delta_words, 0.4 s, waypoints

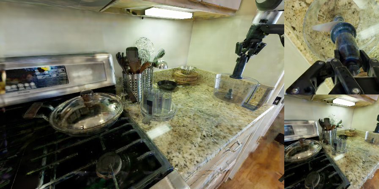R 543 121 642, -1 99 16, -100 0 -6, 39. Camera 365, 0 46 89, 100 0 0

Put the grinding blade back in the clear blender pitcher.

R down 67 tipaway 1 close 39
